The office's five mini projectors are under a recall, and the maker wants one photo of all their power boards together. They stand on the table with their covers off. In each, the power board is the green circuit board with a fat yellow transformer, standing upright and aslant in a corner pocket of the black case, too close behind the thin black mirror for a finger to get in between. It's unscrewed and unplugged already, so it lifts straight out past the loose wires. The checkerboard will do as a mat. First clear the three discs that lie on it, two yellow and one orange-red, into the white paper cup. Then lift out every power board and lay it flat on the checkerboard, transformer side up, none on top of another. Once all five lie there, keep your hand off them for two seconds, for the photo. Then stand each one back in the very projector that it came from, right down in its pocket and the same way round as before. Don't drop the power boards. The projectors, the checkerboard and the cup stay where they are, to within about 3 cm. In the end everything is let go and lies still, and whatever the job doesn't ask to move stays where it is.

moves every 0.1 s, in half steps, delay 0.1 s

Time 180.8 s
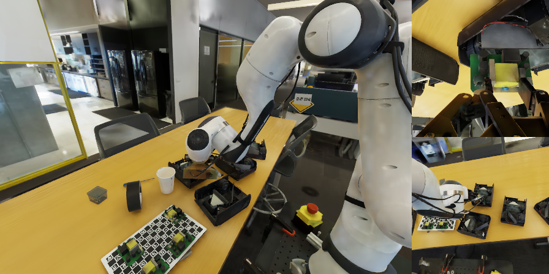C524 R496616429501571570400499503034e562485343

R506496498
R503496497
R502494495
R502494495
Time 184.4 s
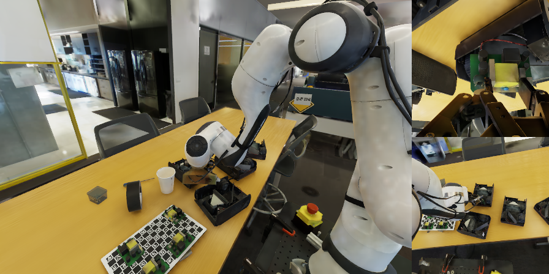C524 R495622427501572570400500502034e559488346

R485522512504506501490
R487518511503506503490
R487514511503506503490
R487512511503504503490
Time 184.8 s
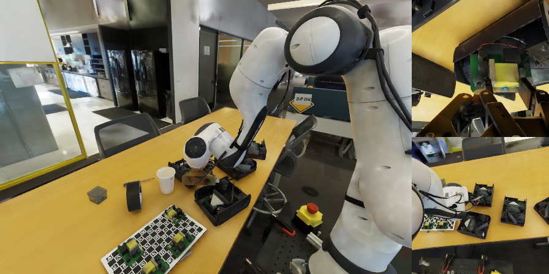C524 R495624428502572569400500502034e558489346

R487512511505504502490
R487512511505504502490
R489512510
R489508506
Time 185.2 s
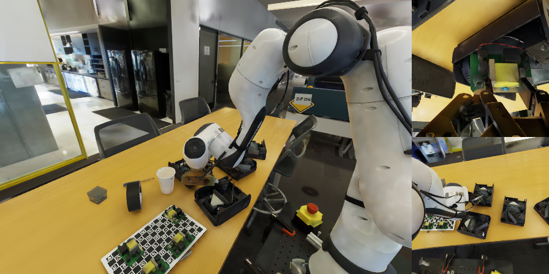C524 R494625429502572570400499504034e557490347

R492504503
R496502499
hold
R503496501
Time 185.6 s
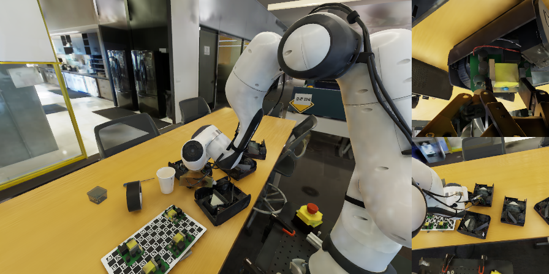C524 R493626429502571571400499504034e555491347

R503496501
R503496501
R503496501
R504496501
R504496501
R504496499
R502496499
R501496497
R501496497
R501496497
hold
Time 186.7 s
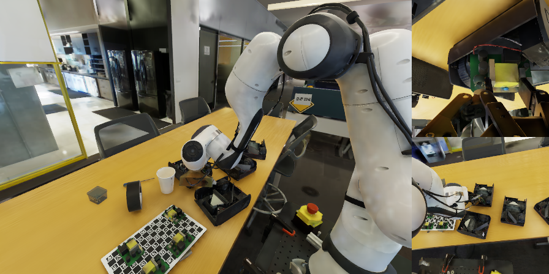C524 R493626430502570571400499504034e555491347

hold
R503500497
R503502497
R503502497
R504504499
R502508499
R500512500
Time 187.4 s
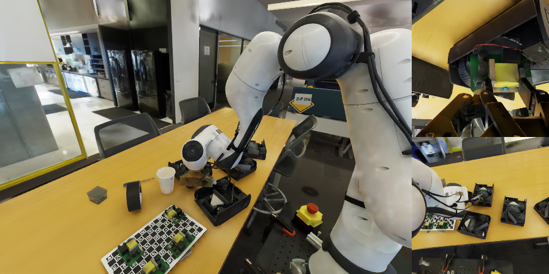C524 R493625429502570571400499504034e555491347

R498518501
R496518501
R496524501
R496528501
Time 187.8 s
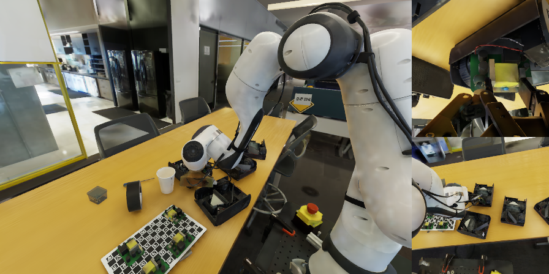C524 R493626429502570571400499504034e555491347

R496528501
R494532502
R492532503
R492530503
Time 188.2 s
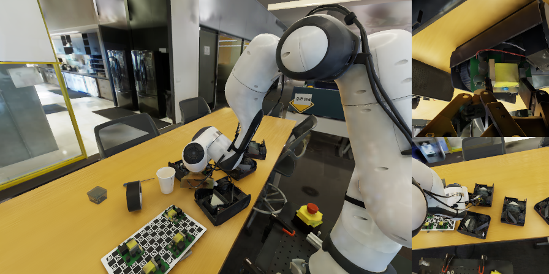C524 R494627429502570571400499504034e555492348

R492534503
R494536502
R492534503
R494534502
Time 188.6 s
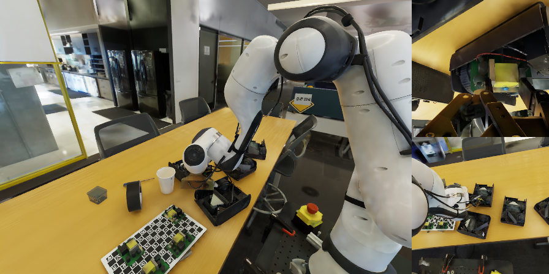C524 R494629429502570571400499504034e554492348

R494534502
R494530502
R492528503
R492524503
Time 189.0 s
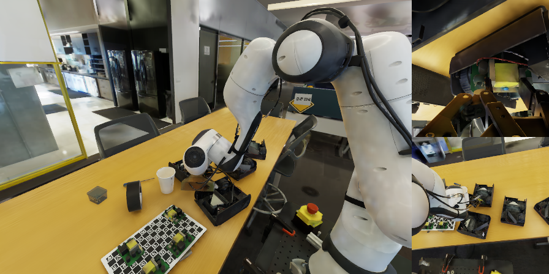C524 R494630429502570571400499503034e553493348

R492522503
R492522503
R492522503
R491520503
R491514503
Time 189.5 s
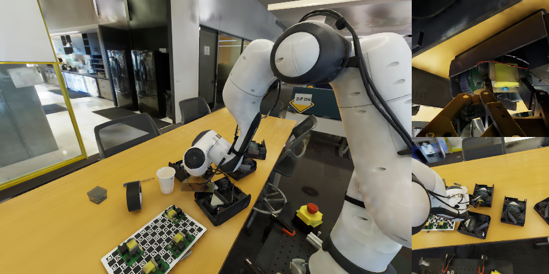C524 R494632428502570571400499504034e553494349

R492506503
R492500503
R496500501
hold
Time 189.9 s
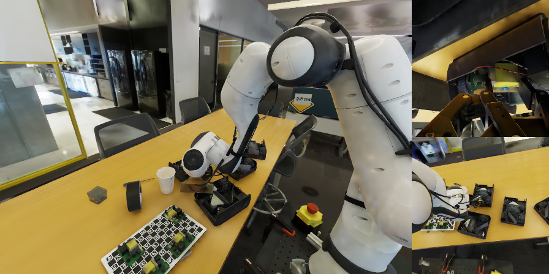C524 R494633429502570571400499504034e552495349

hold
R498500501498500501515
R498500501498500501515
R498500501498500501515
R500500500498500501508
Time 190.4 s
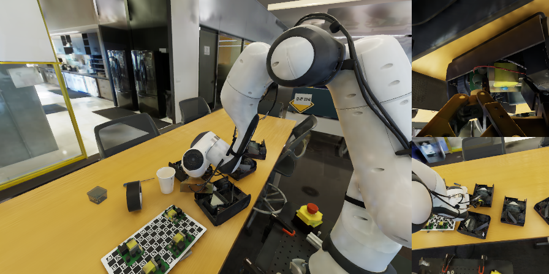C524 R493633429502570571400499504045e552495349

R501502497
R503504497
R503504497
R503502497
R503502497
R502502495
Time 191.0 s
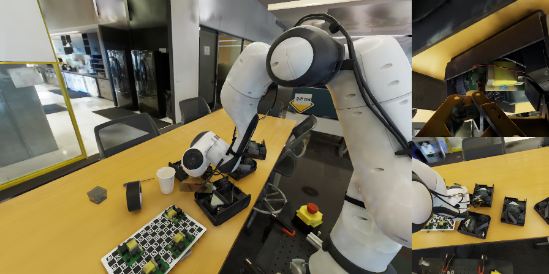C524 R493633430502570571400498504049e552495350

R502502495
R505496492
R510490486
R510462481
R509432478
R496422455489504498500
R485418435478508499500
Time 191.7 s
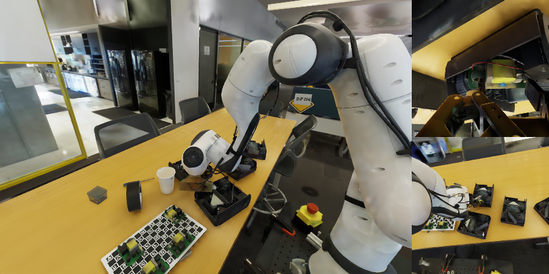C524 R493631428502572570400498505049e553494349

R484432433478508499500
R485448429470512500500
R489464428461514499500
R485474423455516499500
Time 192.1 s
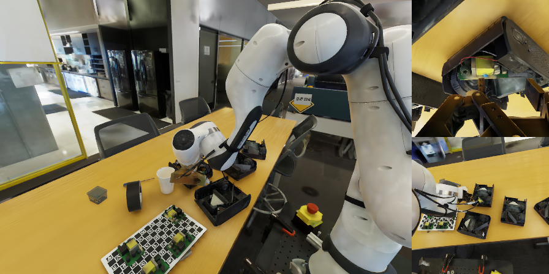C524 R487623419504580559401497511049e558489345

R480478422454518502500
R476480423455518504500
R474484424454518502500
R476488423454518502500
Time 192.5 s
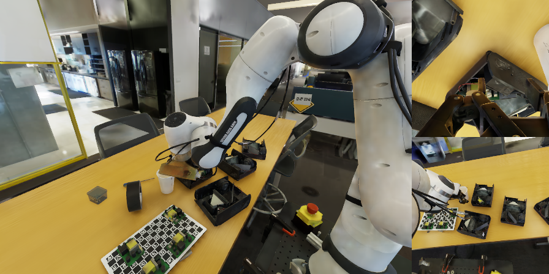C524 R481621407504593537402496521049e560487344

R478490421451518501500
R477492419452518503500
R476496415450516503500
R473502414450516503500
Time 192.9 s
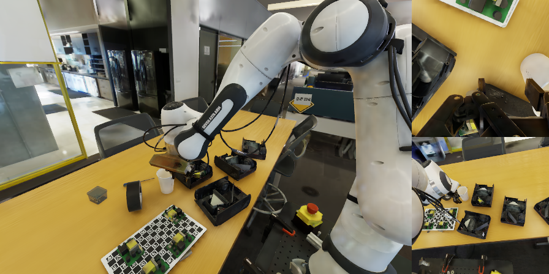C524 R474619396500599513405496532049e561487346

R472506410448516504500
R469508409447516507500
R466510408446514509500
R466510406447514511500
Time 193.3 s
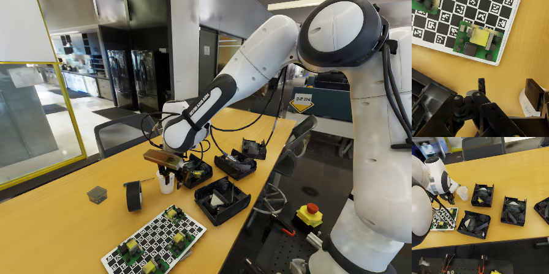C524 R468620385493599490409497542049e562488349

R463510405447512511500
R462508401445512514500
R461508399446512515500
R461510399447512517500
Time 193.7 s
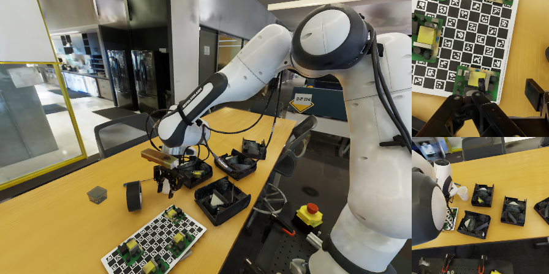C524 R462622374481593469414500551049e561491354

R460510402447512519500
R456514403449512523500
R454516404449512525500
R467512427462508518500
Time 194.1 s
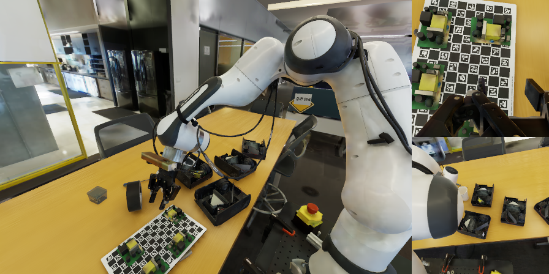C524 R456624363468580450419504558049e562496361

R471516432466508519500
R470514436470506517500
R470512434470506517500
R477508442475504513500
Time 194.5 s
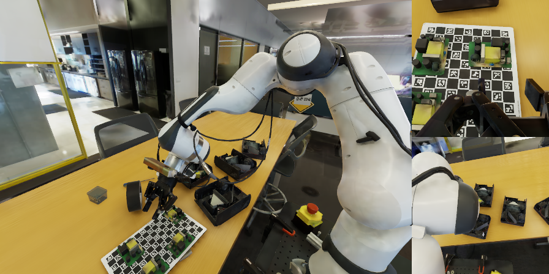C524 R452627356458569441422505562049e562502368

R480510452481502511500
R483508459484500510500
R484506461488500507500
R484506463488498507500e491520510
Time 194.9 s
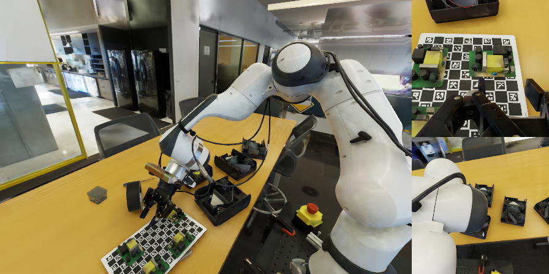C524 R450631352453563438423506564049e562507373

R487504464489498506500
R487504464489498506500
R487506464491498503500
R488504466491498503500
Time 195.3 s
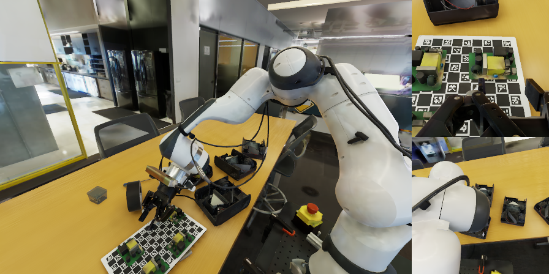C524 R449633351451560437424506565049e561510375

R488498468492498503500
R489494470494496502500
R490490472494496502500
R490488472494496502500
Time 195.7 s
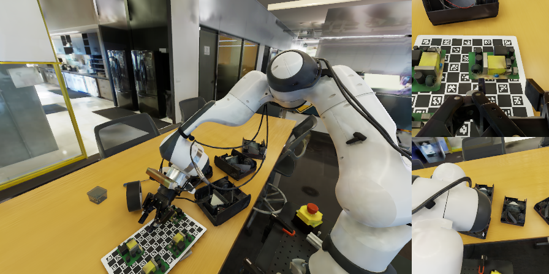C524 R449634350450559436424506565049e561512376

R492490471494496502500
R493492475494496502500
R498494482
R500496489
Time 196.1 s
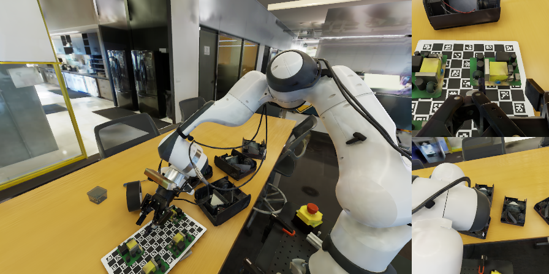C524 R448634348450558435424506564049e560512376

R501496496
R502496499
hold
R503498503
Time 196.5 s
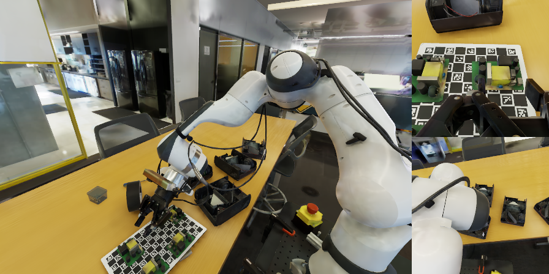C524 R447633346451557434423507563049e560512375

R503500503
R505502502
R505502502
R503502503
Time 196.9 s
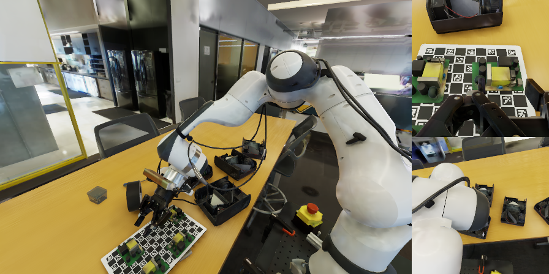C524 R447633346451557434423507563049e560512375

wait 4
R497504497
R493510492
R489520487
R483528483
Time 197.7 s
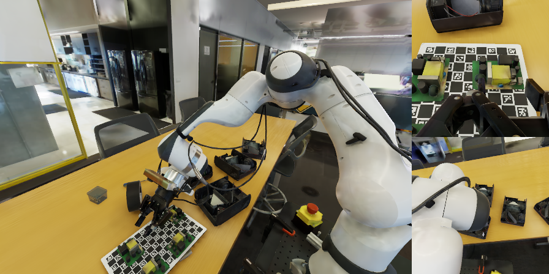C524 R448634346451557434423507563049e560513376

R480532480
R479534482
R479530489
R481530494506504498500
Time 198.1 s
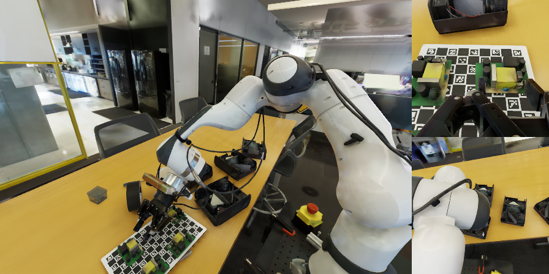C524 R447636343451555432422508562049e558515377

R482528496508504497500
R484526497508504499500
R485526495508504499500
R487528494508504497500
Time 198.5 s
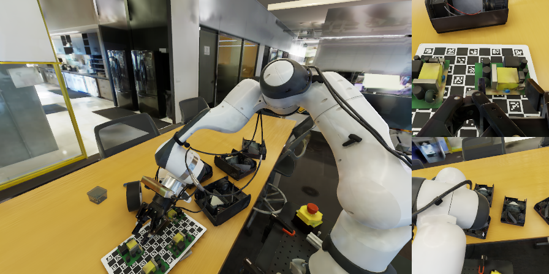C524 R446638342451555432422508562049e557518377

R487526494508504497500
R488522496508504497500
R489518500506504500500
R490516502506502500500
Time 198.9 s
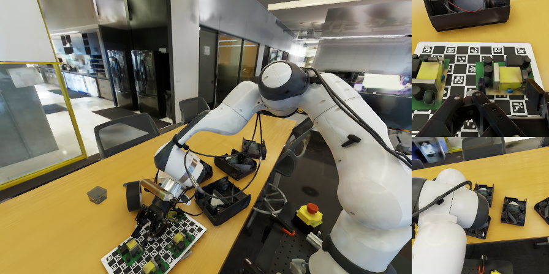C524 R445640341451555432422508563049e556519377

R491514503506502498500
R491512503508504497500
R491512503508502497500
R492510501506502498500
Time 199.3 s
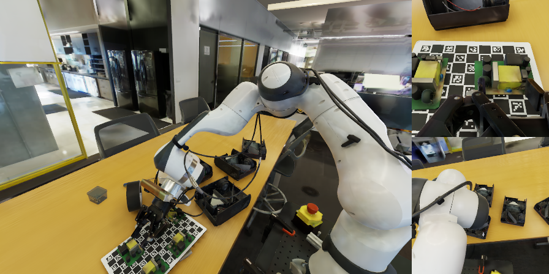C524 R445641341451555433423507563049e556519377

R493508498
R496506499
hold
hold
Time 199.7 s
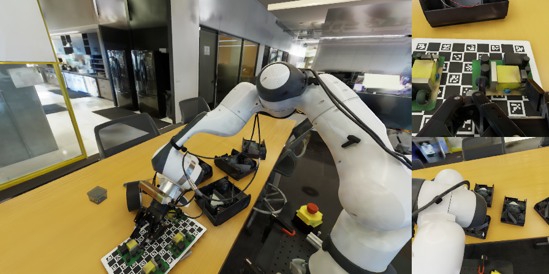C524 R444642341451557434423506563049e555520377

hold
hold
hold
hold
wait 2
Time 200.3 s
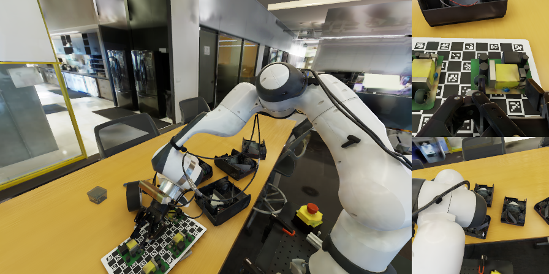C524 R444642341451557435423506564049e555520377

hold
hold
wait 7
R502498499500500500460
R502498499500500500460
